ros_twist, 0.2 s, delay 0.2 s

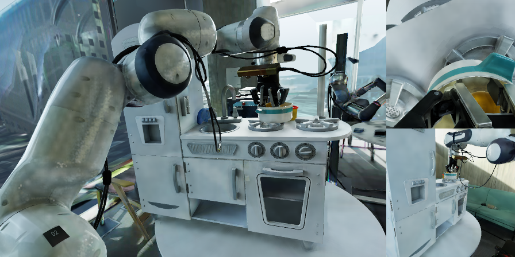R 714 -125 61, 5 -1 -100, 19 98 0, 37. Camera -65 -359 220, 77 59 -24, 58 -81 -10

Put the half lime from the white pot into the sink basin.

twist: {linear: {x: -0.001, y: -0.003, z: 0.003}, angular: {x: -0.02, y: 0.00, z: -0.03}}
gripper: {position: 0.003}
